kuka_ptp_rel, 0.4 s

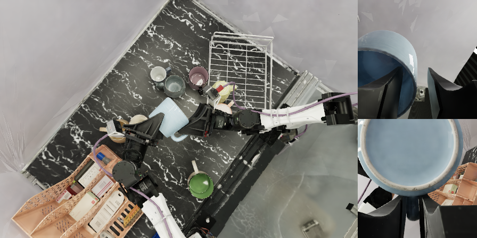R joints 44 79 42 51 10 64, 316 7 313, 80 54 24, 40 -21 -89, 15. L joints -16 96 80 19 54 -106, 382 26 381, 33 -94 4, 22 11 97, 31. Camera 278 68 1057, 9 -10 -99, -78 -62 0

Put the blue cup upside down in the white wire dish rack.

R: PTP_REL {A1 -3.43, A2 -9.13, A3 0.63, A4 -17.89, A5 1.64, A6 1.42}
R: GRIP(0.5)
L: PTP_REL {A1 4.56, A2 1.12, A3 0.09, A4 -2.76, A5 6.19, A6 5.92}
L: GRIP(31.8)
